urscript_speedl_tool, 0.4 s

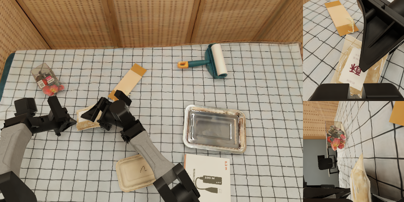R -261 828 245, -84 36 39, 35 93 -10, 68. L -326 846 237, 66 65 39, 52 -2 -85, 0. Camera 871, -1 93 37, 100 1 0

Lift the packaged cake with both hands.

speedl(in_tool([0.003, 0.012, 0.002, -0.07, -0.01, 0.00]), a=5) # right
rq_move(50) # right
speedl(in_tool([0.003, 0.005, 0.004, 0.00, 0.00, 0.00]), a=5) # left
rq_move(255) # left
